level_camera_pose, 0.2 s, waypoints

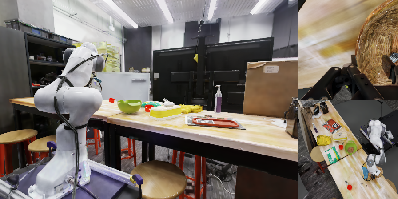R -590 126 1311, -31 95 0, 56 19 -80, 46. Camera 239, 0 13 99, 100 -1 0
R353532578469595500556519420046

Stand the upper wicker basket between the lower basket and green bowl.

R349539580468595503554520419046
